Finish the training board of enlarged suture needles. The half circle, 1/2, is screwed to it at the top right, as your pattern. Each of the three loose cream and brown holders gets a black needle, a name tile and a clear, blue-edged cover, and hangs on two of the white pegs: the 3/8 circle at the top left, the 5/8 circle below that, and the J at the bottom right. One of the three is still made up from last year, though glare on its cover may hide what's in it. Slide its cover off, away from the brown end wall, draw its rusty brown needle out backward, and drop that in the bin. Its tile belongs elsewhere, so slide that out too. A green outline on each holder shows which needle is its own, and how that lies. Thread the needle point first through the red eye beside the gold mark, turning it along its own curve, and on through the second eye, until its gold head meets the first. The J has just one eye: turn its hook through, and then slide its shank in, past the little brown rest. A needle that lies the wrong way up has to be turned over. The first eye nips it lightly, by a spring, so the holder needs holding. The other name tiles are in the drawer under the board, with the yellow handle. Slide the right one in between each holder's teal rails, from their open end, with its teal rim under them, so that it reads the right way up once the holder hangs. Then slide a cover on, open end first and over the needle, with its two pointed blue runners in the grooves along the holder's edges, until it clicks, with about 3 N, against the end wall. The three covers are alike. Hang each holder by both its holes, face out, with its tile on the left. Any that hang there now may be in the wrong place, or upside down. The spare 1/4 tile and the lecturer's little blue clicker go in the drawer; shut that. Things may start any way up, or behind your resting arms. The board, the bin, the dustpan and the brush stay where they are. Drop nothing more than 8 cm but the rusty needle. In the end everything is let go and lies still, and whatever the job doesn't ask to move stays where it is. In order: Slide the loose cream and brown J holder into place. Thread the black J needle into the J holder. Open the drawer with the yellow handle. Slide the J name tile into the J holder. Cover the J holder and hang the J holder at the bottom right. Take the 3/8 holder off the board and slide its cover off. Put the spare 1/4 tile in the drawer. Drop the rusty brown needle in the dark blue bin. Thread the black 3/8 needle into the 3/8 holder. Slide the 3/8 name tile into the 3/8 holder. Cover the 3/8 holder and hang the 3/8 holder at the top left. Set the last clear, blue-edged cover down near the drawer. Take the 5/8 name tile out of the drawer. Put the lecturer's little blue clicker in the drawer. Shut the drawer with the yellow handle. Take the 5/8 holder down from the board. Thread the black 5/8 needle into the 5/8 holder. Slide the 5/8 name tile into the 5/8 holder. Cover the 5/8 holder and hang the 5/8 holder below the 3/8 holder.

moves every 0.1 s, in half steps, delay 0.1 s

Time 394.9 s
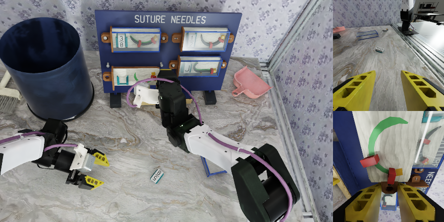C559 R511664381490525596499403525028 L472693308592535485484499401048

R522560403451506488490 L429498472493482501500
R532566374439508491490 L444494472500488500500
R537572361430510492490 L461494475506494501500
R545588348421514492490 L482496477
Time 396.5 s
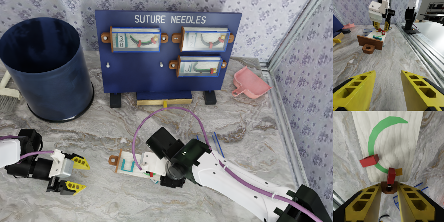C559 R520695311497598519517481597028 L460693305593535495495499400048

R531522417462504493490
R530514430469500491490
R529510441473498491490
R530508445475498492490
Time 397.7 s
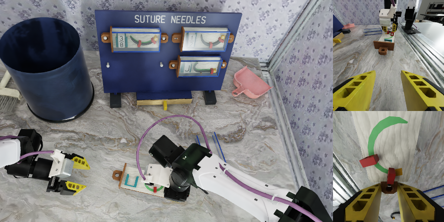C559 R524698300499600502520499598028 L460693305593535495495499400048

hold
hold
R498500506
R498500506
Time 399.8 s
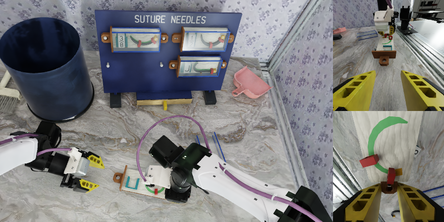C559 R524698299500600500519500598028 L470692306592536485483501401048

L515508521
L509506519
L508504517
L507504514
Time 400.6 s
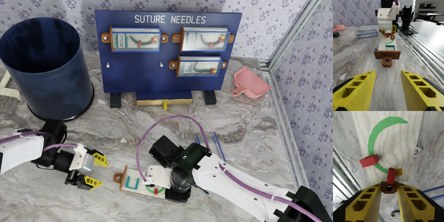C559 R524698299500600500519500598028 L472694308592536483483498401048

L504498502
hold
hold
hold
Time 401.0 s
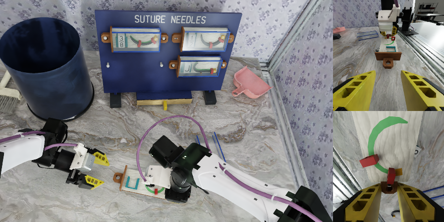C559 R524698299500600500519500598028 L472693308592534484483499402048

L518504503510502498500
L536508507519504495500
L548514501515504495500
L548516494507500499500
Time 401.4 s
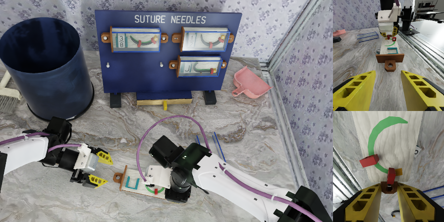C559 R524698299500600500519500598028 L476694309592534483480504402048

L537512494497496501500
L528510495490492502500
L513504499492492503500
L504502502497492503500
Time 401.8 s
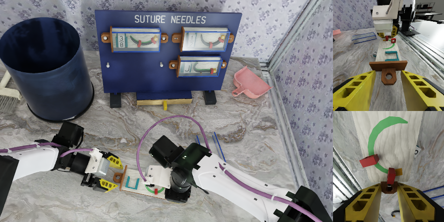C559 R524698299500600500519500598028 L483696307592533481480501402048

L499500502501494503500
L496502498
L495502496
L495502496
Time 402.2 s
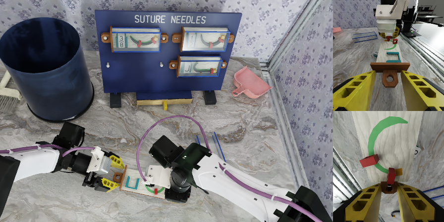C559 R524698299500600501519500598028 L483697307593533482482498402048

L495500496
L497496501506498502500
L498496504506500502500
L498500504
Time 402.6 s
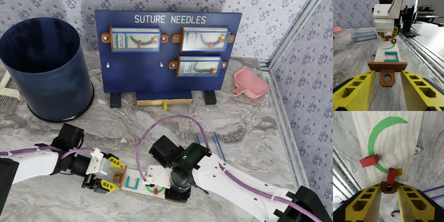C559 R524698299500600501519500598028 L483696306593533483482498402048

L498502504
L498502504
hold
hold
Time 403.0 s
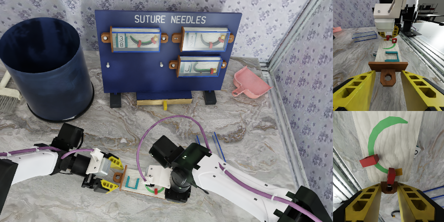C559 R524698299500600501519500598028 L483697307593534483482499402048

L499498502502500501466
L499498502500500500466
L499498502500500500482
L499498502500500500487
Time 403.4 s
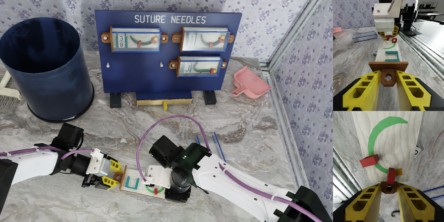C559 R524698299500600501518500598028 L483697307593534483482500402028

L502498501498500499487
L502500501498500499487
hold
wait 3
R500500500500500500517
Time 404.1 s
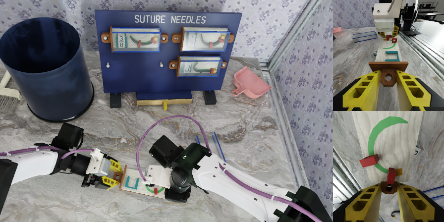C559 R524698299500600501519499598028 L483697307592534483482500402028

R500502500500500500517
R500502500500500500513
hold
hold
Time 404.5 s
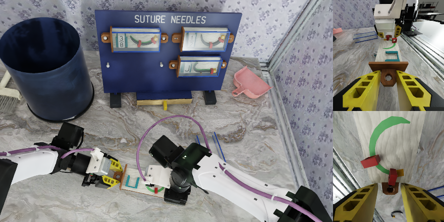C559 R524698299499600501519499598043 L483696307593534484482501402028

hold
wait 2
R505480493499500497500
R509460489498500495500
R513430490
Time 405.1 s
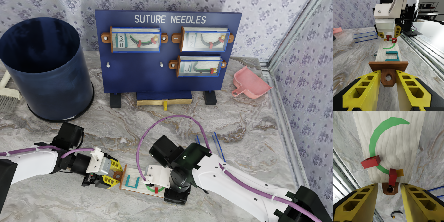C559 R524697300499600501519499598043 L483696307593534484482500402028

R517408490497504497500
R543428486498526499500
R569454481498548499500
R595482475494574498500
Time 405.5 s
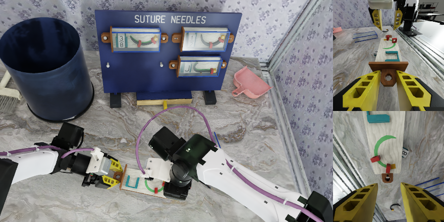C559 R524687301497600503523498597043 L483697307592534483482500402028

R606504471491590496500
R607512469491600496494
R604512470493604497494
R601510471494606499494
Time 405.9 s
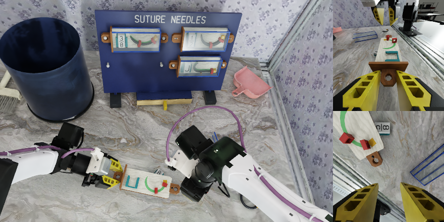C559 R538688300498600502561499579040 L483697307592534483482500402028

R599512472496606500500
R597512472496606500500
R594514473496606500500
R592514474496606500500
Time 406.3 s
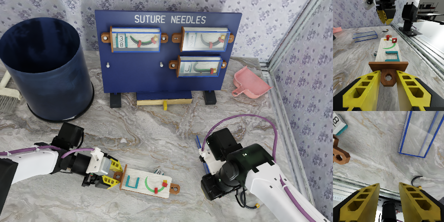C559 R556690299499600503595500530036 L483697307592534483482500402028

R592516474496604500500
R590514473497602501500
R589514475497602501500
R583514479499598502500
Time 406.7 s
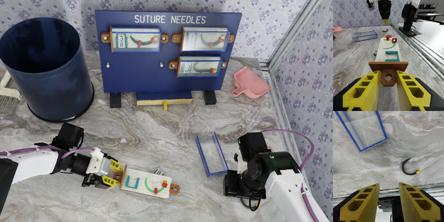C559 R572693297500600501597500475036 L483697307592534483482500402028

R580516482499596502500
R570514484502586501500
R560514486502578501500
R546512489502564501500
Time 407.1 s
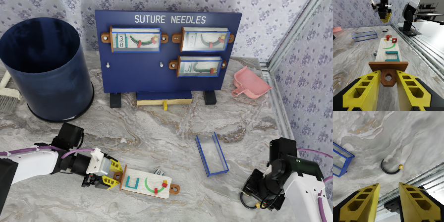C559 R583694295501600501578500438036 L483697307592534483482499402028

R539514490499554502500
R525512491499542502500
R517512490499532502500
R508508492499520502500
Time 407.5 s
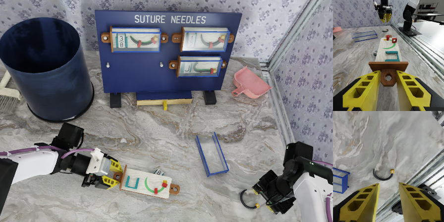C559 R590695294501600501559500419036 L483697307592534483482499402028

R501506492499512502500
R497506492499508502500
R497506492499506502500
R497506492499506502500
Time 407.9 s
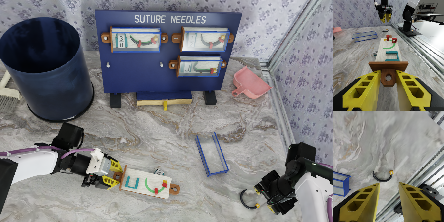C559 R591695294501600502556501417036 L483697307593534483482499402028

R497506492499506502500
R496504494
R497502497
hold
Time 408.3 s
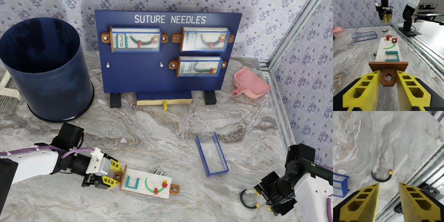C559 R591696294501600500554500416036 L483697307593534483482499402028

hold
R501510503503494499500
R505524504503488497500
R506538502503476499500
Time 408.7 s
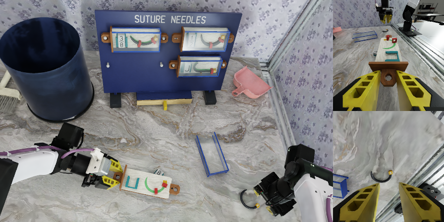C559 R591698293500600500553500415036 L483697307593534483482499402028

R507546503503466497500
R507542505503466499500
R504538506501470498500
R505532509501476498500
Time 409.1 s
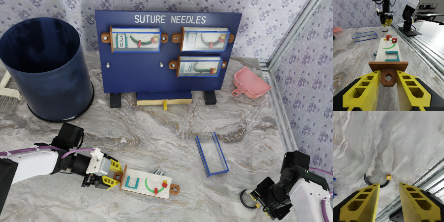C559 R591704292501600501562500421036 L483697307593534483482499402028

R505530509501482498500
R502530505500488500500
R501528503499490502500
R501518503499492502500
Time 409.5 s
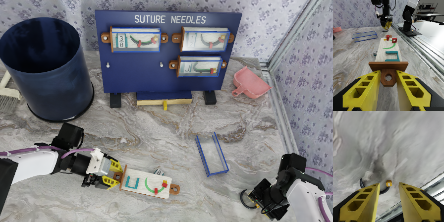C559 R591708292501600501566500425036 L483697307593534483482499402028

R501510503500492500500
R500506504500494500500
R499506502497494501500
R497504501497494501500
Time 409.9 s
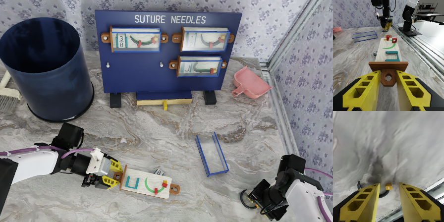C559 R592710292501600502567500425036 L483697307593534483482499402028

R498504499497494501500
hold
hold
hold
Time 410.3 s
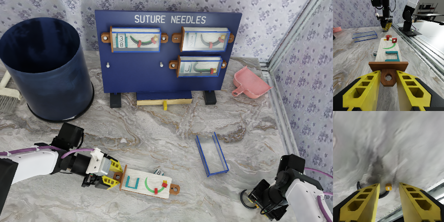C559 R592710292501600501568500426036 L483697307593534483482499402028

R500502500500498500465
R500502500500500500465
R499502497497500501486
R499502497497500501491
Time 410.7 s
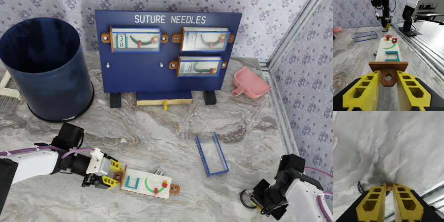C559 R591710293500600502568501427011 L483697307593534483482499402028

R499502497497500501491
R499502497498500499491
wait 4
R498482490495502502491 L503492493492504503490
R494464484492502503490 L506484485485510505490
R494426484494502504490 L515474485485518505490
R492394488 L523466488488526503490
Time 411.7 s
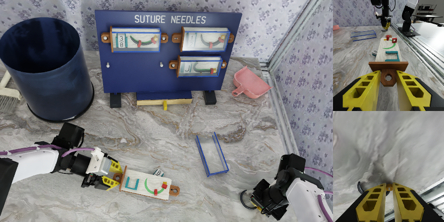C559 R591708292499600500568500427011 L483696307592535480481496402028

R478396495500482500490 L526478485492532503490
R461416490498462499490 L526490479495536502490
R440446483493438501490 L522508474497536501490
R431458484494424499490 L519516476501534498490
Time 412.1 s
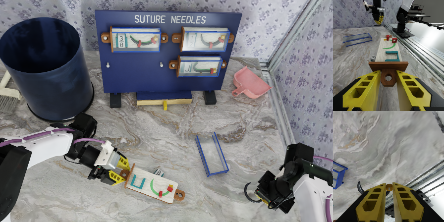C559 R588695294500600502579501438011 L489695308587535465465495407028

R430460492496414498490 L511512479505526498490
R431462494501410498490 L509506484508522497490
R434462498501410498490 L504496486505514498490
R435464499501410498490 L501494492503510499490
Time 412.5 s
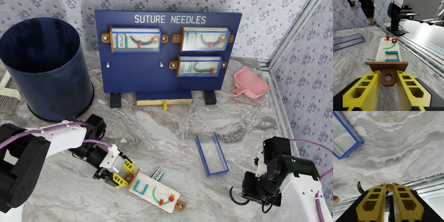C559 R576692295500600500598500481011 L491698306584534457455500411028

R435466500503408499490 L498494490499506502490
R437468499503408499490 L499494491498504504490
R437474499501408498490 L501494494496504505490
R437474499499408497490 L501494494496504505490
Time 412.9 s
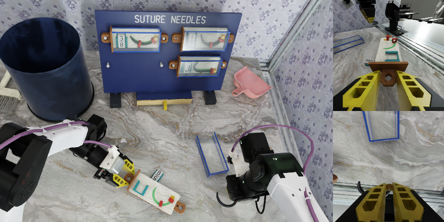C559 R566689296499600502597500524011 L491698306583534457454501411028

R436476501499408497490 L501494494497504503490
R436478501501408498490 L499498493
R436478501501406498490 L496502494
R436480503501406498490 L497504497
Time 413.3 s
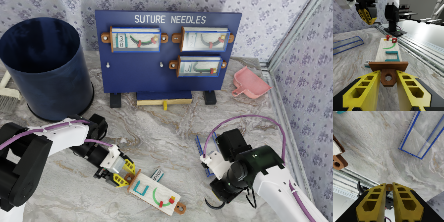C559 R555688297499600501575500566011 L491697305583534455453500412028

R435480505503406499490
R434480507503406499490
R433482509504404502490
R433482510504404502490
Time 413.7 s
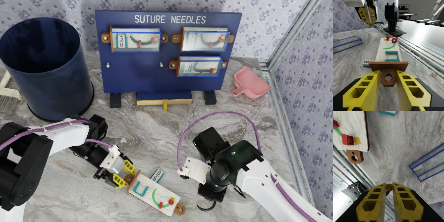C559 R545687298500600500535500594011 L491697305582534455452499412028

R433484510506404502490
R427484513506402502490
R425486514507402505490
R424488515507402505490
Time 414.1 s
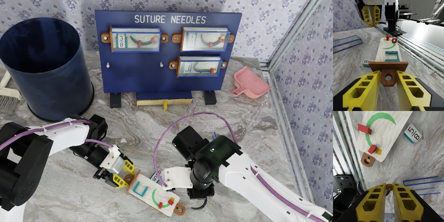C559 R534687299500600499487501599011 L491697305582534455452499412028

R425490514507400505490
R425490514505400504490
R427492513505402504490
R430494512505404504490
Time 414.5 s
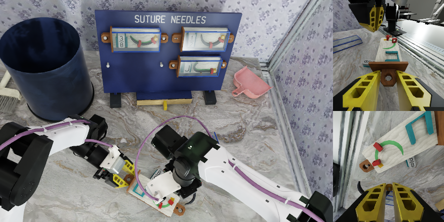C559 R524688301500600499442501582011 L491697305582534455452499412028

R440498509505414504490
R444502509505424504490
R460516507504444506490
R472528505504460506490
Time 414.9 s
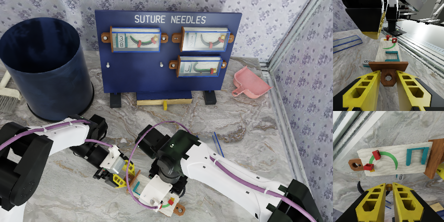C559 R515690302500600500415500552011 L491697305582534455452499412028

R482528501503476503490
R494532493500486500490
R495520491498492499490
R497510492
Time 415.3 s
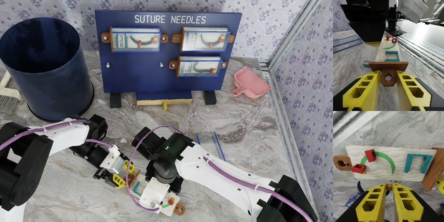C559 R513694303498600501409498541011 L491697305582534455452499412028

R496504494
R497502492
R499502491
R499502491
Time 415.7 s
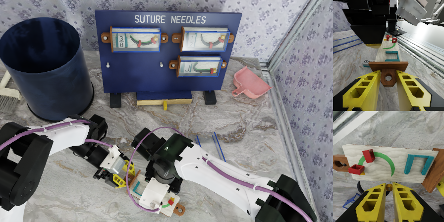C559 R513695303498600501408497540011 L491697305582534455452499412028

R501502492
R502502494
R502502494
R502500496
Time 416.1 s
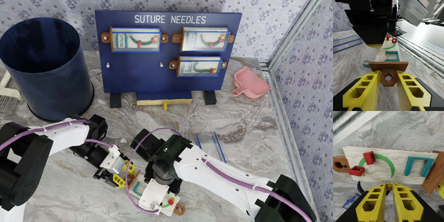C559 R512695303498600501408498539011 L491697305582534455452499412028

R502500496
R502500496
R502500496
R502500496
R502500496
R503500497
R503500497
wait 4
R497500492
R493500486498498499491
R490500483
R488500482497500501491
R491500490
R496500494
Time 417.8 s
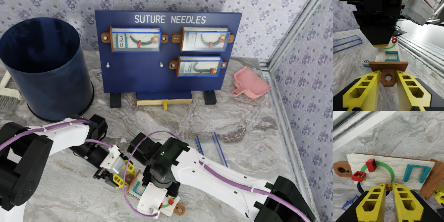C559 R511695300498600500407498537011 L491697305582534455452499412028

hold
hold
hold
R495498496
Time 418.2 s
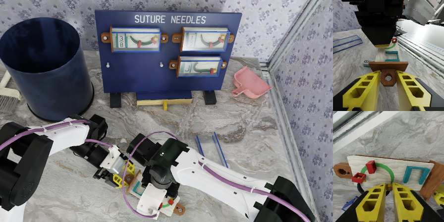C559 R511695300498600499407498537011 L491697305582534455452499412028

R493498491
R490498487
R488498486
R488496488
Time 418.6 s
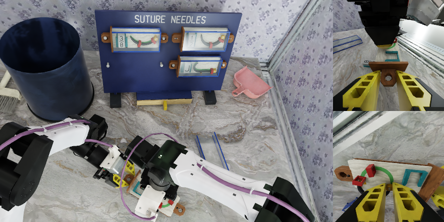C559 R510695298498600499407498537011 L491697305582534455452499412028

R486496487
R486494487
R485492489501504498491
R492492499501518498491
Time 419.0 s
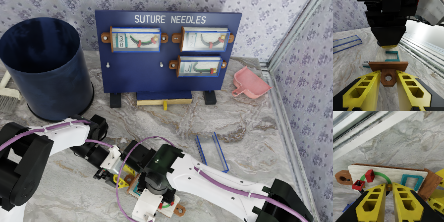C559 R508695296498600499407498537011 L491697305582535454452499412028

R496492509500532500491
R502490516500546500491
R507490520500554500490
R508490523500560500490
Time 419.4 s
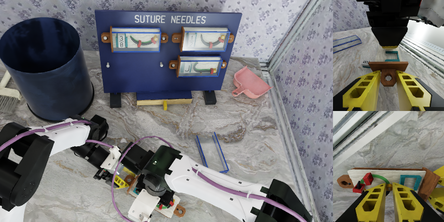C559 R508695295498600499412499548011 L491697305582535454451499413028

R508490523500562500490
R508490521500560500490
R509490519500558500490
R509492519500554500490
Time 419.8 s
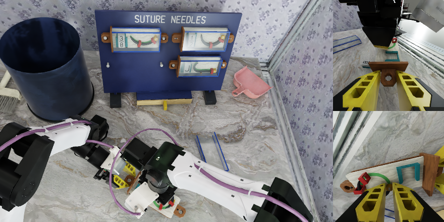C559 R509695298498600499429499570011 L491697304582535454451499413028

R511492520500552500490
R508492517500548500490
R507494514500546500490
R503494508500538500490
